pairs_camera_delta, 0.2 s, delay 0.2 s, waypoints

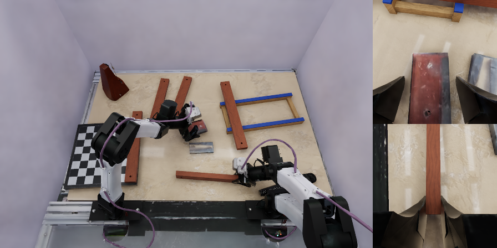R 199 228 945, -81 22 54, 9 -87 49, 20. L 41 12 1062, 85 -1 53, 31 83 -47, 86. Camera 963, -3 -51 -86

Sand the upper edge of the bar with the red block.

R: position x=+0 y=+3 z=+0 rotation rx=+0.3 ry=+0.1 rz=-0.2 grip=-20 | L: position x=+0 y=+4 z=+1 rotation rx=-1.1 ry=-0.2 rz=+0.2 grip=-7
